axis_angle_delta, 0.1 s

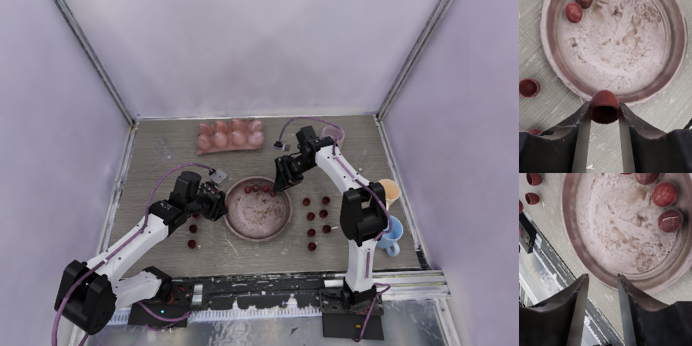R 347 -61 131, -9 70 -71, 49 -59 -64, 33. L 261 127 137, 48 -59 -65, -64 -74 20, 29. Camera -105 -13 1002, 50 2 -86, 5 -100 0

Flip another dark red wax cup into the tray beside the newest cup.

right position: -2.3 0.6 4.2; rotation: 0.87 0.46 -0.20 15.7; gripper: 3.2
left position: 0.4 -3.6 3.9; rotation: -0.61 -0.67 -0.42 19.3; gripper: 2.3
